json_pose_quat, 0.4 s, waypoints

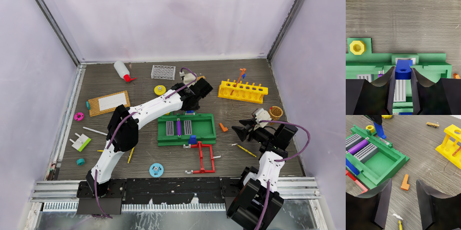R 238 -287 141, 76 63 -17, 64 -77 1, 41. L 357 -81 118, 63 -1 -78, 3 -100 3, 24. Camera -171 -29 950, 50 2 -87, -1 -100 -3
{"right": {"position": [0.238, -0.287, 0.141], "rotation": [0.216, -0.718, -0.263, -0.607], "gripper": 0.041}, "left": {"position": [0.357, -0.081, 0.118], "rotation": [0.011, 0.943, 0.019, 0.333], "gripper": 0.024}}

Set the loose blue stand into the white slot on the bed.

{"right": {"position": [0.238, -0.286, 0.141], "rotation": [0.219, -0.722, -0.263, -0.602]}, "left": {"position": [0.357, -0.081, 0.114], "rotation": [0.005, 0.943, 0.016, 0.332], "gripper": 0.010}}
